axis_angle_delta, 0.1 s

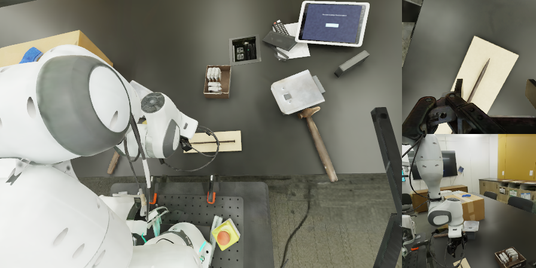R 380 38 109, -1 0 -100, 91 42 -1, 77. Camera 147 -203 954, 28 20 -94, 3 -98 -20

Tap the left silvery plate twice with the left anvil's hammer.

position: -0.6 4.3 0.5; rotation: -0.04 0.06 1.00 7.5; gripper: 7.6
